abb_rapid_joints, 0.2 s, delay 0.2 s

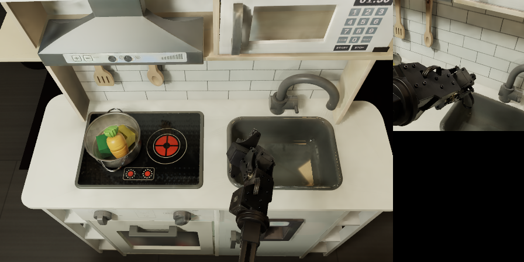R joints -16 -15 31 30 32 -97, 331 -52 81, 75 8 -66, -60 51 -62, 0. Camera -5 16 727, 50 2 -86, -4 -100 -5
MoveAbsJ [-15.7,-14.7,30.7,30.1,31.6,-97.0], vmax, fine, tool0;
g_MoveTo 0.0;

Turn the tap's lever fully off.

MoveAbsJ [-24.8,-7.6,27.5,38.7,27.2,-79.0], vmax, fine, tool0;
